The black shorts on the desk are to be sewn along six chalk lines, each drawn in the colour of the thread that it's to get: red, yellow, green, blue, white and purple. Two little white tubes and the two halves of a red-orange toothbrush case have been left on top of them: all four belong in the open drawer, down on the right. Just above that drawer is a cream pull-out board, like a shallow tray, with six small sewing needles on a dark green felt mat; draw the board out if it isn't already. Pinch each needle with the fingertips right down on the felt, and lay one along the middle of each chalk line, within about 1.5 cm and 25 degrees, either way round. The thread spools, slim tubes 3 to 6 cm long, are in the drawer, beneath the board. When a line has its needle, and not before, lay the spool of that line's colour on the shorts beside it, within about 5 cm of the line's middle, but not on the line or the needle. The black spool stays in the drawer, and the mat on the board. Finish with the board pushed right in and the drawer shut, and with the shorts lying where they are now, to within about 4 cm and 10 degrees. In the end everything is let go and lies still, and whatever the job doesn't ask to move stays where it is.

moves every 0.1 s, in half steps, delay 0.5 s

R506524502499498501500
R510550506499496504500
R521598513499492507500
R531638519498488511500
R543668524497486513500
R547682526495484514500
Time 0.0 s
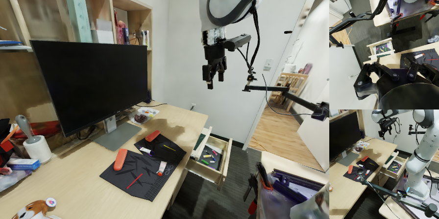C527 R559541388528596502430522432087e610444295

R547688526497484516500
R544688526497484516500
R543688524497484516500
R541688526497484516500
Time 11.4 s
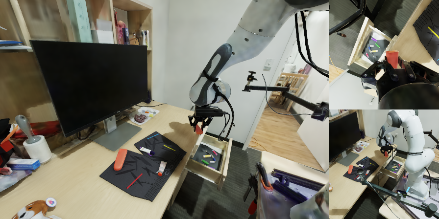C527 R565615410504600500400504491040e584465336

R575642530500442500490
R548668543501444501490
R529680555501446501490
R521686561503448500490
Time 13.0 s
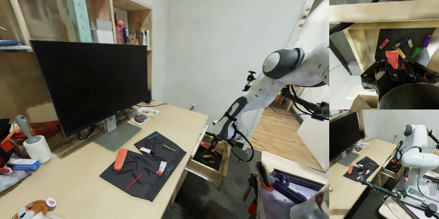C527 R594670434482597518447506415040e621515369

R478552507504494498490
R485534502503494497490
R490518502503494497490
R492508500503494497490
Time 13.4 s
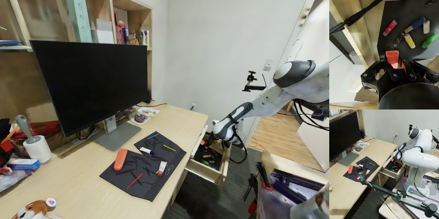C527 R586672443467590529446507416040e634527367

R491506498503494497490
R491506495501492499490
R491506492500494497490
R495506493
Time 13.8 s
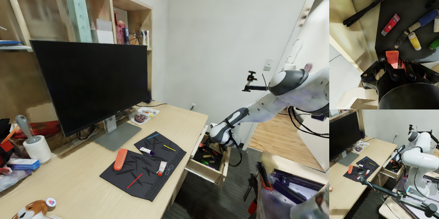C527 R584678445466589530445507417040e632535367

R498504496
R504502498
R506500500
R507500498
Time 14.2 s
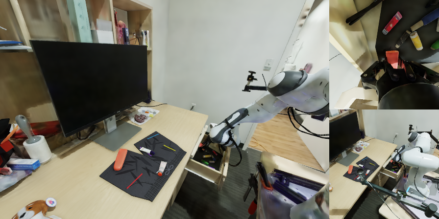C527 R583679445466589530447508416040e632535367

R504500498
hold
hold
hold
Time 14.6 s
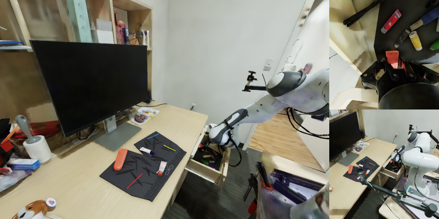C527 R582679445466589530449509415040e631536367

hold
hold
hold
hold
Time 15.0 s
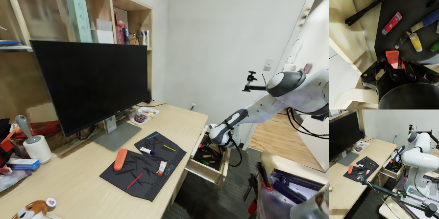C527 R583679444467590529449509415040e631536367

R503498500500500500514
R500498500500500500511
R500498500500500500511
R500498500500500500505
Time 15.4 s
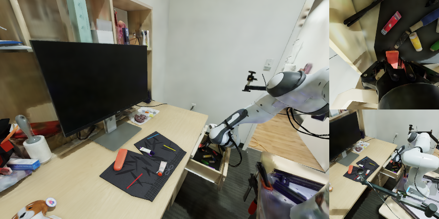C527 R583679444467590529448509415040e631536367

R509476492
R517454483499500499500
R523420456494500492500
R525392426486500485500
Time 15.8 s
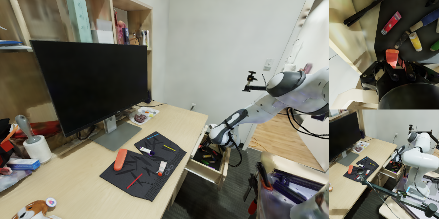C527 R583679444467590529448509415048e631536367

R517370387477502477500
R509356358471502469500
R491346342467508468512
R477340333466514469512
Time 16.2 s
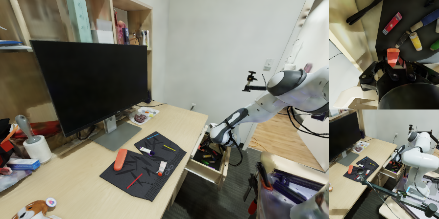C527 R584676444468590529448509415051e630530368

R462338335467524476510
R452340340472532483500
R437348345477536487500
R427358350478538489500
